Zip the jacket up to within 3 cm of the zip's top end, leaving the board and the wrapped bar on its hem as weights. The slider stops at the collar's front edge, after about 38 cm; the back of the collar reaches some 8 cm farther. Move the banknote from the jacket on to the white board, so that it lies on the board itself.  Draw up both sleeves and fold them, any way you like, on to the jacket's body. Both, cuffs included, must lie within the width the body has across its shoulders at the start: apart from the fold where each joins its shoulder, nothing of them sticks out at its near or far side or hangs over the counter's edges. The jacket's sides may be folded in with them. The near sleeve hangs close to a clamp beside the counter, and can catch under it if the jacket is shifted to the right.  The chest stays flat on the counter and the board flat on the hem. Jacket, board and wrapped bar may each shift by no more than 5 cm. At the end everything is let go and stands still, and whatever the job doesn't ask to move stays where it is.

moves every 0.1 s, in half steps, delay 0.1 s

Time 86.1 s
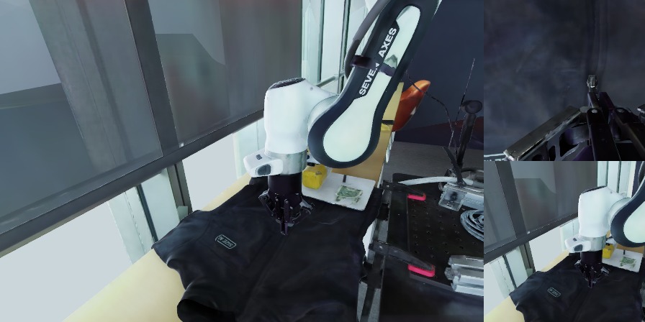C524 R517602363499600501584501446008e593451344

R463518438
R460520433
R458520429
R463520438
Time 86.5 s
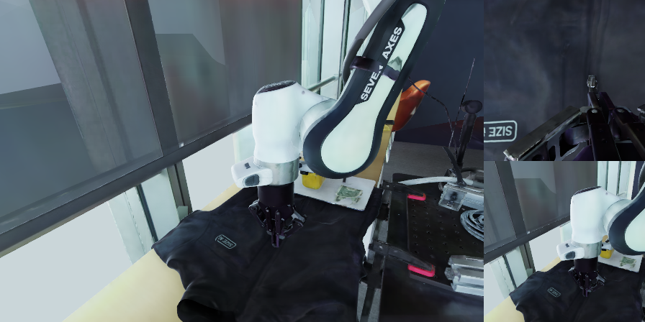C524 R509602352499600501584501446008e590453339

R460520433
R458520429
R465520439
R460522433
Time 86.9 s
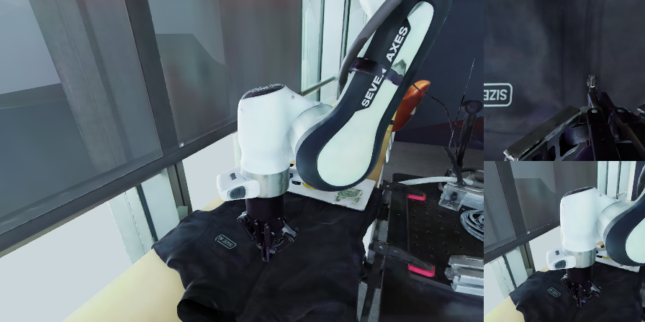C524 R504602343499600501584502446008e588455335

R458522429
R463522438
R461522434
R463524438
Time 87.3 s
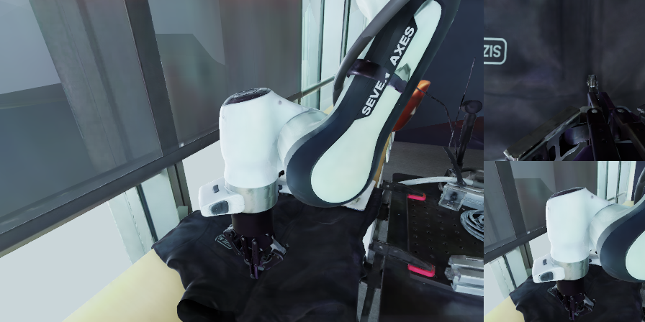C524 R497602333499600501584502446008e585457331

R466524441
R477524458
R481524464
R486524471
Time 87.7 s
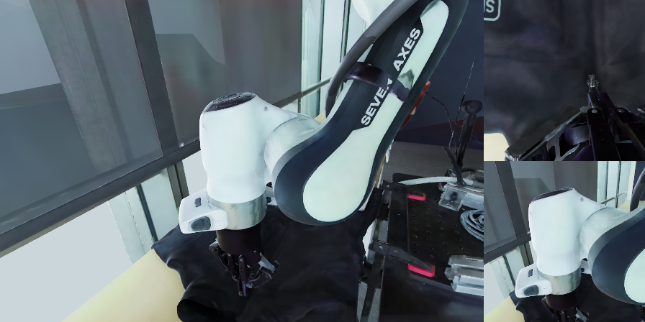C524 R491602324499600501584502446008e582460327

R487524473
R489522476
R491522479
R492522481
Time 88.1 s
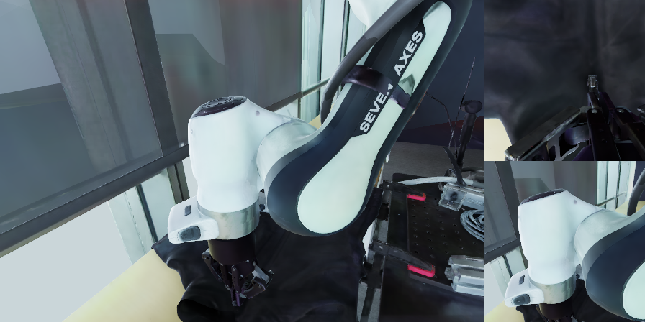C524 R489602320499600501584502446008e581462326

R493522483
R494522484
R496522486
R497522492499500496527
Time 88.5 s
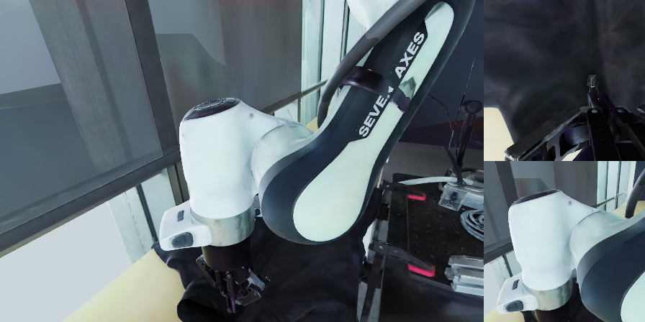C524 R487602317499600501584502446008e581463325

R499524496499500496527
R504524499499500496526
R510524501499500496517
R514526500498498494507
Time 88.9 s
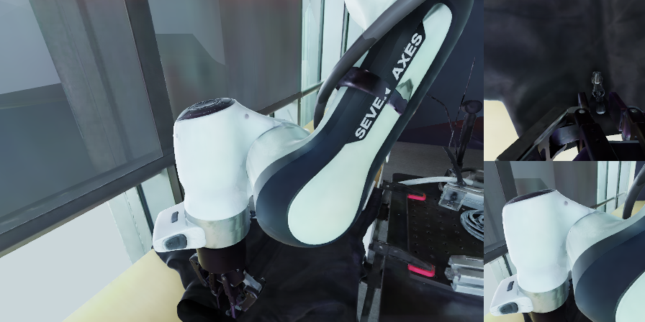C524 R485601317498600501584502445032e580464324

R514526500498498494500
R514522500
R509516499
R504506499
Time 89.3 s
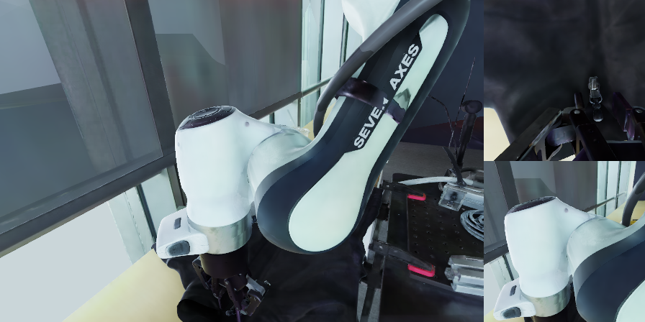C524 R487605317500600501584500445035e579465324

hold
R498496501
R498496501
R501496502
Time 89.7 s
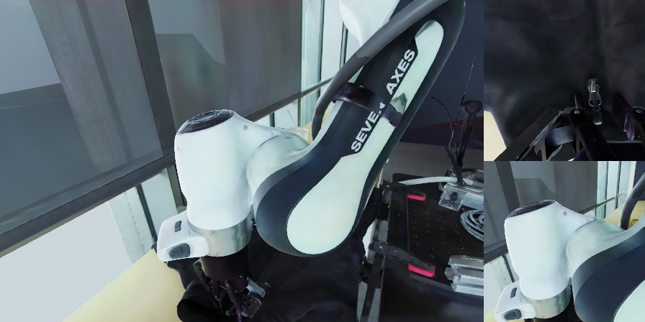C524 R487605317501600500584500445035e579466325

hold
hold
hold
hold
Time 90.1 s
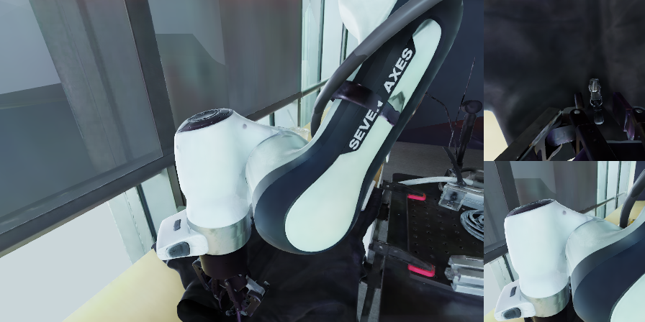C524 R487605317500600500584500446035e579466325

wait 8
R503474501
R503450501
R503428501
R504414499
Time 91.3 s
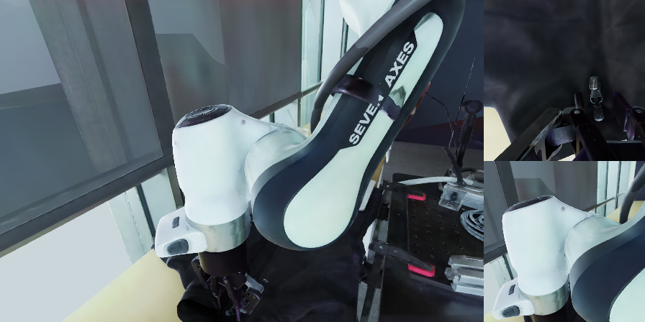C524 R486601317500600501584500446035e580464325

R503422515499510503500
R500438529498520504500
R493462550497536507507
R485482568496548508507
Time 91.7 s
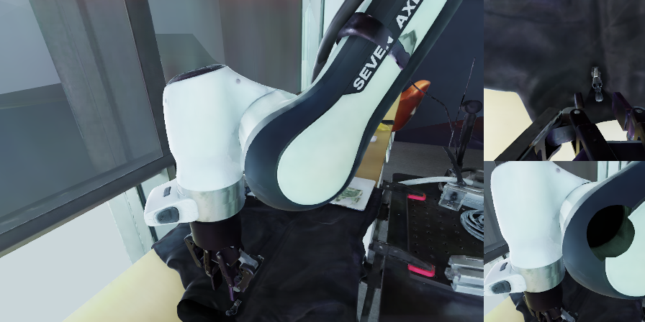C524 R485591319499600501583501444036e583459326

R477492578497556509510
R469498580498558511505
R461496579497560514509
R455496578498560516505
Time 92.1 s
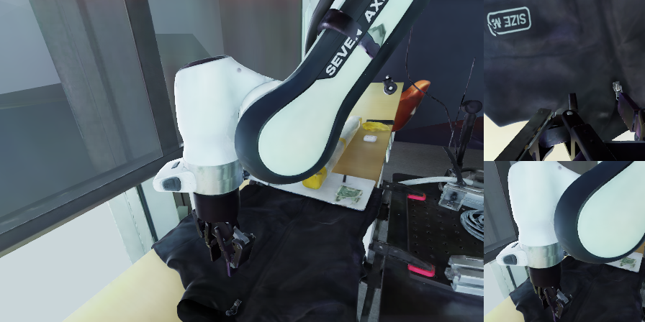C524 R483590331496600500567502426047e584458329

R450498576498560516509
R448500578498560516505
R445504580498560516508
R442508579498560516500
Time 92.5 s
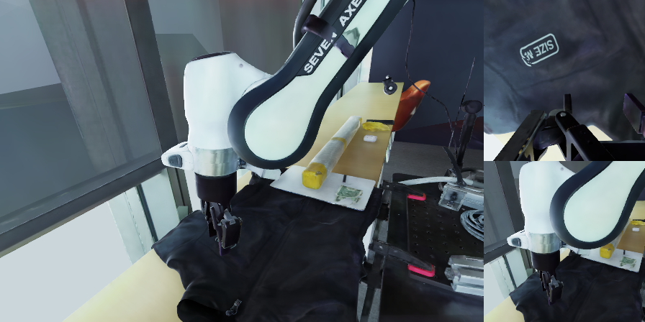C524 R480588343491600501545505411057e584458331

R442510582498560516509
R439510581498560516500
R437510583498560516508
R437510583498560516500
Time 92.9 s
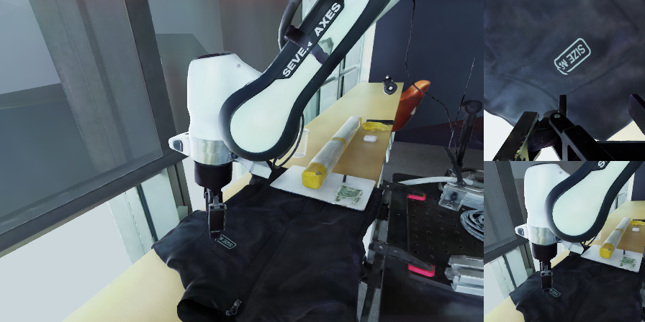C524 R475587355486599503519506402066e583461333

R438510584498560516509
R437510585499560517505
R437510585499560517508
R437510585499560517505
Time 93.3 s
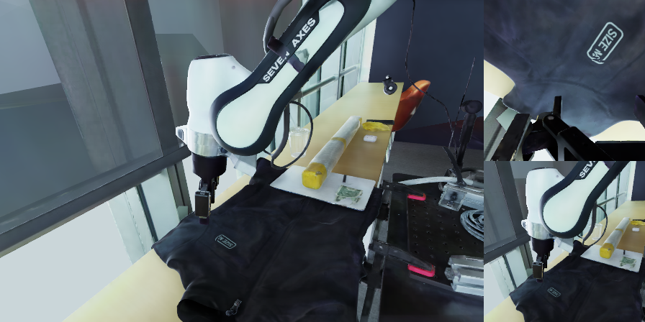C524 R470587369482598507487505401076e580466335

R438510580499556517508
R441510570500550514505
R446510560502542513500
R456510539501530509500
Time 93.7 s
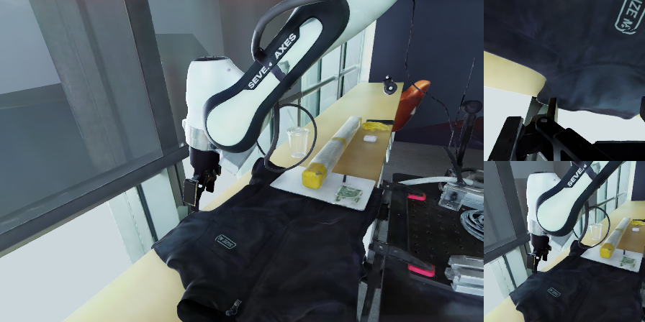C524 R466587379479597511466503406084e579470336

R461510531501526509500
R463508524500524507500
R466506525500522507500
R469506523501520504500
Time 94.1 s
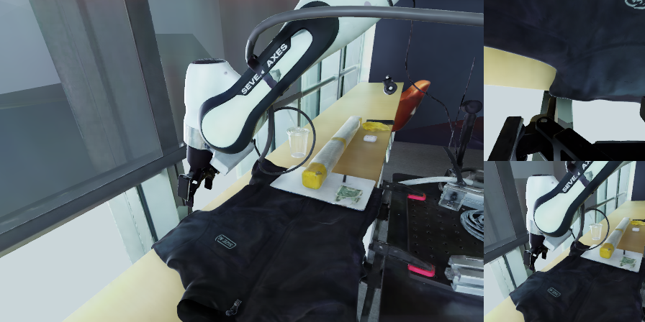C524 R462587384477596513455501411084e577474337

R471508522501518504500
R473508520501518504500
R473508520501518504500
R475508517501516504500
